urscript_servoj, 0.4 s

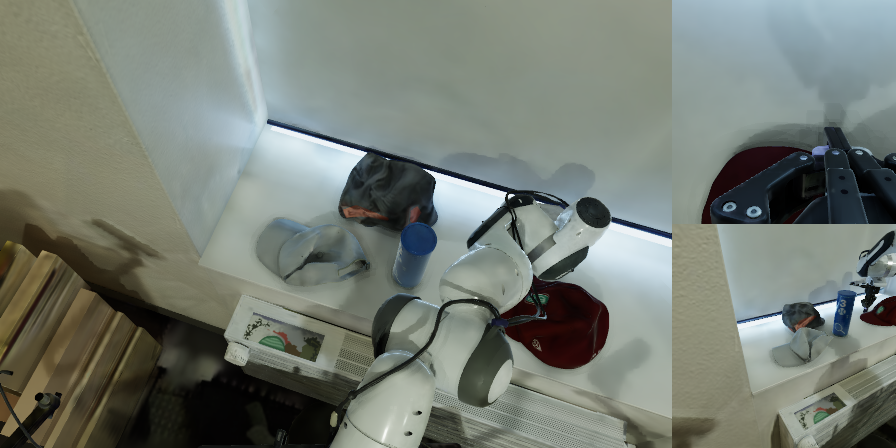R joints -25 61 -23 -72 29 129 135, 569 -499 20, 5 -2 -100, -19 -98 1, 1. Camera 49 4 1311, 45 -1 -89, 0 -100 1
servoj([-0.4392, 1.0564, -0.4074, -1.2495, 0.4980, 2.2545, 2.3624])
rq_move(254)

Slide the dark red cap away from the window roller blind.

servoj([-0.3575, 0.8770, -0.4134, -1.5803, 0.4547, 2.3463, 2.1225])
rq_move(255)
